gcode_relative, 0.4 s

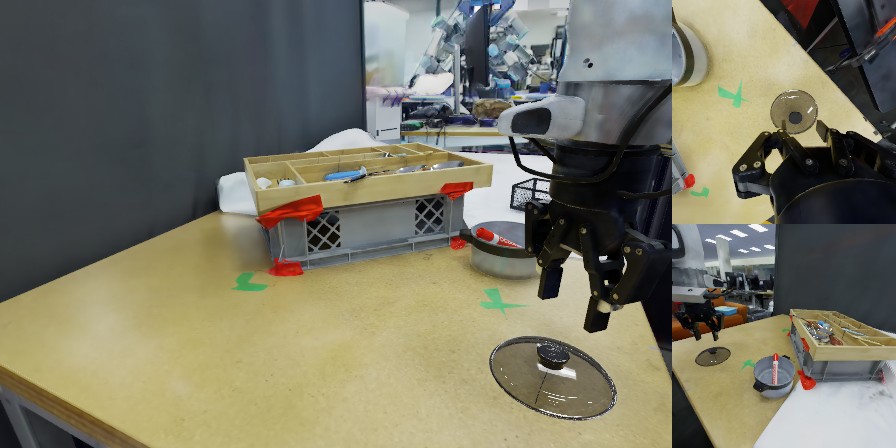R 365 161 88, 0 1 -100, -81 58 0, 57. Camera 322 575 315, 61 -71 -35, -77 -64 -4

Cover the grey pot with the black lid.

G91 G1 X0.3 Y-0.2 Z-0.4 A0.0 B0.0 C0.0 S56.8
